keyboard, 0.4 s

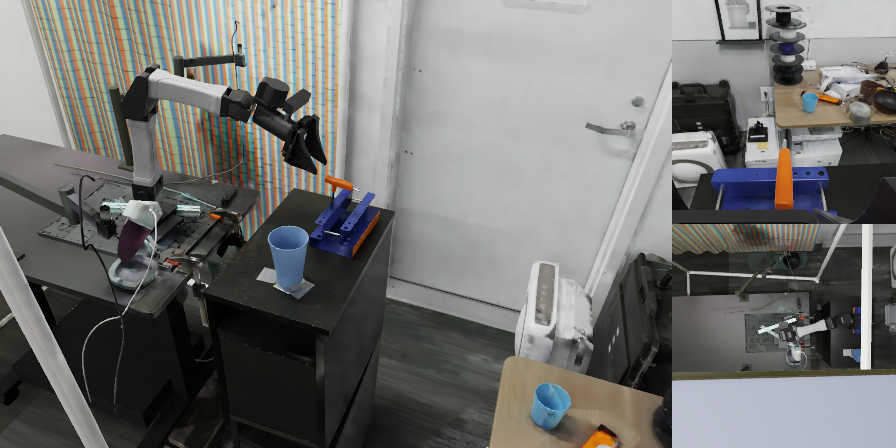R -34 675 1195, 85 36 -40, -42 -1 -91, 51. Camera 872, 1 58 81, 100 -2 0

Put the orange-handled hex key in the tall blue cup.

-
